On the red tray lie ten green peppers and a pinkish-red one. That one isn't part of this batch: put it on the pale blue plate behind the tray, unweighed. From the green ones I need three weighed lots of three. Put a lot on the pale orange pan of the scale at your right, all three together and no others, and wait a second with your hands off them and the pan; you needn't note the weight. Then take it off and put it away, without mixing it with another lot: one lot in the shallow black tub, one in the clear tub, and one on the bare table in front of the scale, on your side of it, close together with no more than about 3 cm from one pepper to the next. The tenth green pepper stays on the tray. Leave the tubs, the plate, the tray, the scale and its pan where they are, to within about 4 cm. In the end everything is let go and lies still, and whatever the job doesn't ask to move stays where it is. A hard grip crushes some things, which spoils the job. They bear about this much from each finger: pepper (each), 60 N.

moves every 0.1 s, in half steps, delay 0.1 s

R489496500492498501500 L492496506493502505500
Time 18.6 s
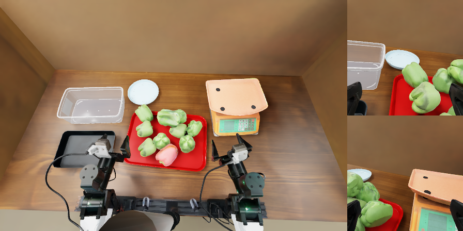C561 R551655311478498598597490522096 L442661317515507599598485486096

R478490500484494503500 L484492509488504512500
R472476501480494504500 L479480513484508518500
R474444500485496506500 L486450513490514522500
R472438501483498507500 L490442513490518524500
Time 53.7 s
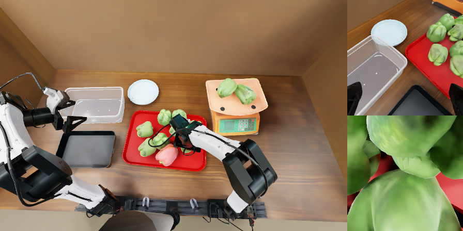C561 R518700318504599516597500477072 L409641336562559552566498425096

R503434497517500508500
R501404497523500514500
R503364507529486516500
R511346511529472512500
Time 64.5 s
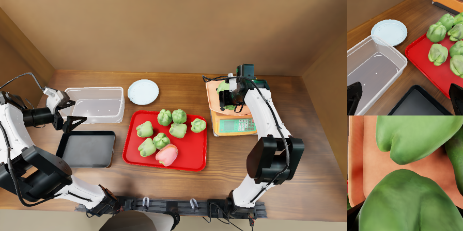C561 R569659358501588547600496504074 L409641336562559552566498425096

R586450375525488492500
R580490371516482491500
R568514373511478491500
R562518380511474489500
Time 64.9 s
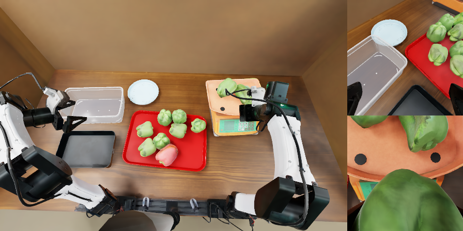C561 R587660335507587549600491502074 L409641336562559552566498425096

R548544397508472492500
R535570413503472497500
R513598438499472503500
R497608458497472508500
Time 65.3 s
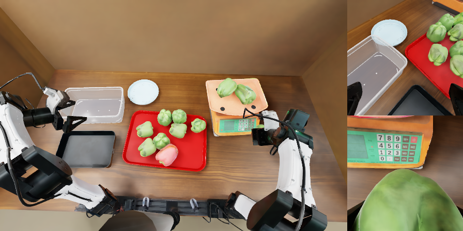C561 R598676317507590543599489508074 L409641336562559552566498425096

R488596481496476510500
R483588492493482514500
R487564505497488514500
R493550509501492513500
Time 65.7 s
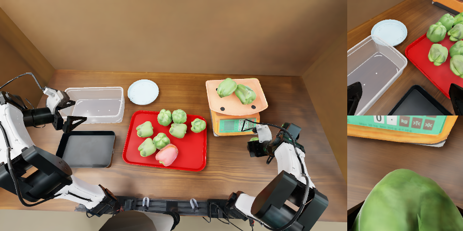C561 R597694313500594534599495516074 L409641336562559552566498425096

R497534514502494510500
R497524514504494509500
R498514516506496508500
R501506517509496507500
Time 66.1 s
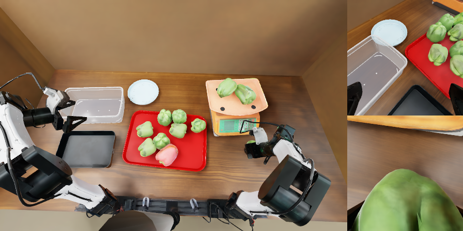C561 R598701312496596529599499517074 L409641336562559552566498425096

R501500517509496505500
R499500518509496505500
R499500518508498503500
R499500518508498503500
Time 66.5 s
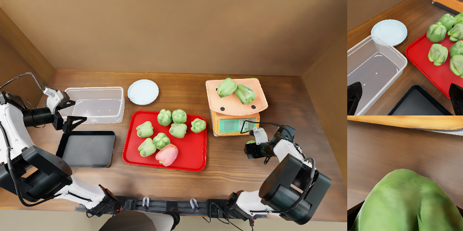C561 R598702313495596529598500517074 L409641336562559552566498425096

R501500517508498503500
R501500517508498503500
R501500517508498503500
R501500517508498503500
R501500517508498503500
R501498517508498503500
R499500518508498503500
R499500518508498503500
R501500517508498503500
R501500517508498503520
R501500517508498503520
R498494516508498503512
R497482514510498502500
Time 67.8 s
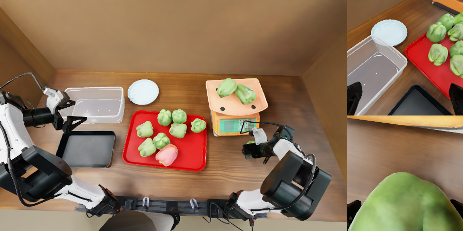C561 R598704313494596528598501517093 L409641336562559552566498425096

R497482514510498502500
R499484513509498501500
R502462514514498496500
R506440515517498493500
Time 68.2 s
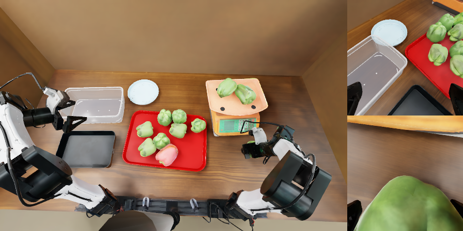C561 R597703314492595531598502518093 L409641336562559552566498425096

R507406517523500488500
R507386517524500485500
R502358514524518485500
R495340513522536486500
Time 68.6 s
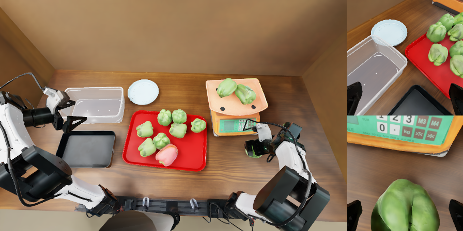C561 R598686316499590543598493518093 L409641336562559552566498425096

R484334524523556492500
R481338536522568495500
R475354554521578504500
R471366564524586510500
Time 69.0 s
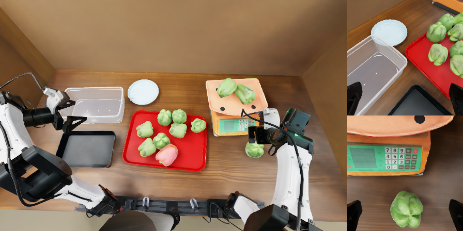C561 R591657324512583554599489495093 L409641336562559552566498425096

R467380581526590515500
R465398593526592520500
R463416603526592521500
R461418608529592522500
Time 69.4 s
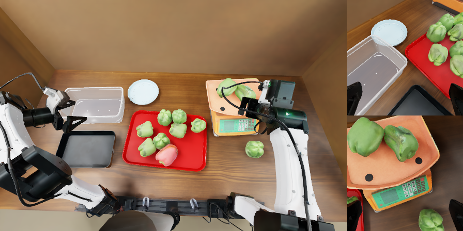C561 R579637341523577560593501463093 L409641336562559552566498425096

R466438604527586519500
R470456599524580516500
R476494586514572512500
R477516584509564507500
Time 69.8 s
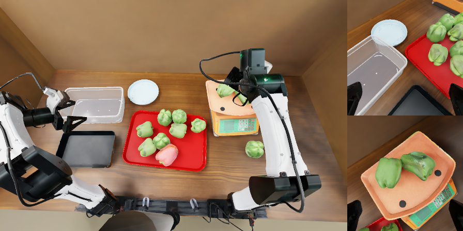C561 R568629358533575557576516436093 L409641336562559552566498425096

R478548577506560504500
R477570573504558500500
R482582560504556498500
R485584552505552496500
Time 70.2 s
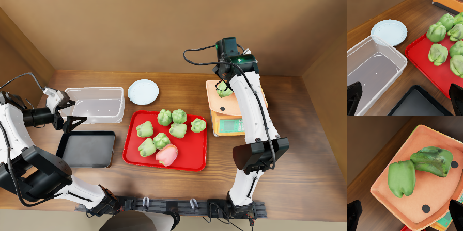C561 R561639371541578547558517420093 L409641336562559552566498425096

R493568540508544492500
R498554531509538490500
R501542519506532489500
R504538514506528489500
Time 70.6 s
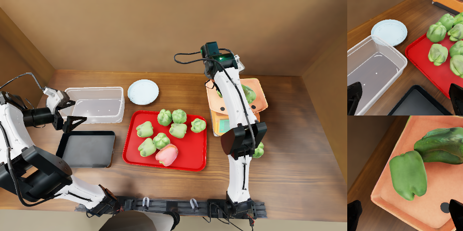C561 R558649376548578540543519412093 L409641336562559552566498425096

R506526508505520487500
R509516505503514488500
R512508502501510487500
R512508503501508487500
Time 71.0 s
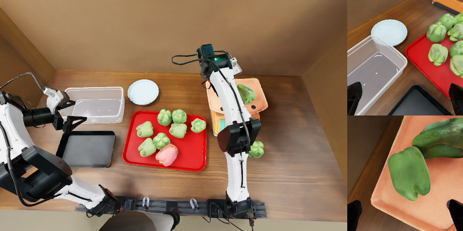C561 R557651377550577539538521410093 L409641336562559552566498425096

R512510502499508487500
R512512502499506487500
R509510501497506488500
R506506500499504492500
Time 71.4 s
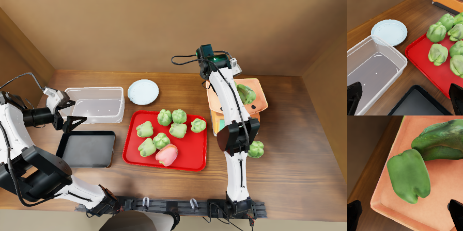C561 R558652377553576538537520409093 L409641336562559552566498425096

R504504500
hold
hold
hold
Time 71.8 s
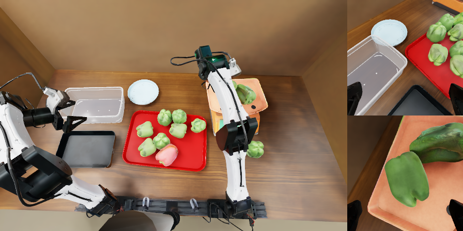C561 R559653377556574537536518409093 L409641336562559552566498425096

hold
hold
hold
R505506496498496501500
R510512493498494501500
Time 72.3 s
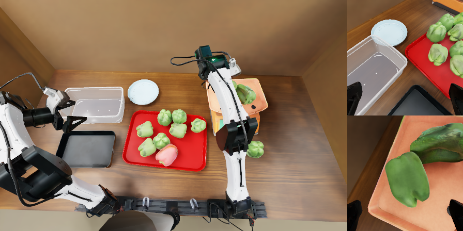C561 R559654378556574537536519409093 L409641336562559552566498425096

R515506489498492501500
R517484489501490502500
R518472492504488505500
R523476492504490505500
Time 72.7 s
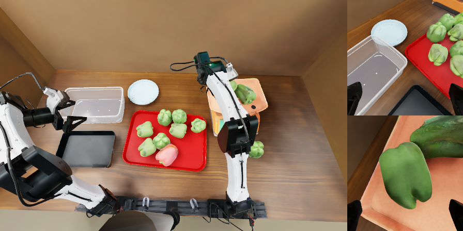C561 R559660378555574538540517410093 L409641336562559552566498425096

R526488494502488504500
R524494496500486504500
R525504502499482503500
R527506508499480503500
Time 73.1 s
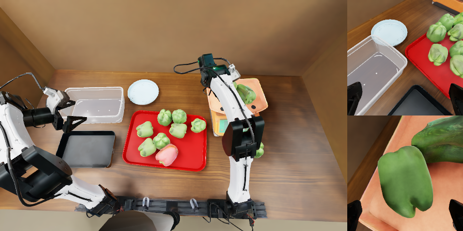C561 R562663379553574542544518412093 L409641336562559552566498425096

R530514514499480503500
R532520519497482503500
R530520520497486503500
R526518521497490503500
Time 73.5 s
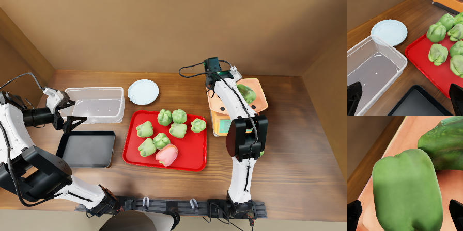C561 R566668383550573546549519415093 L409641336562559552566498425096

R521524519497492503500
R517534519494492502500
R514536512493494503500
R509534505490494502500
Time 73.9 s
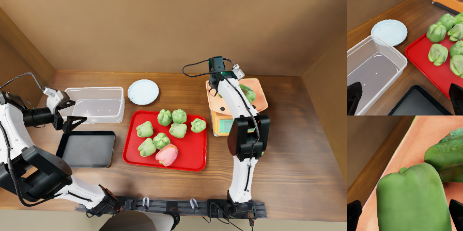C561 R569669386550572548551521416093 L409641336562559552566498425096

R505526502493496503500
R505520502494496502500
R505518502495496504500
R505518502495496504500
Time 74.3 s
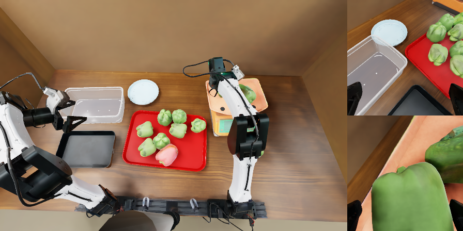C561 R569670386549573548551520417093 L409641336562559552566498425096

R504518500494498502500
R502514499
R500508500
hold
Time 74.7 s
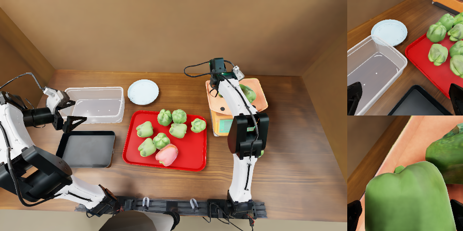C561 R570672387548574547552519417093 L409641336562559552566498425096

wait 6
R500496500
R500496500
hold
R501496502500500500494
R501496502501500502494
R501496502503500501488
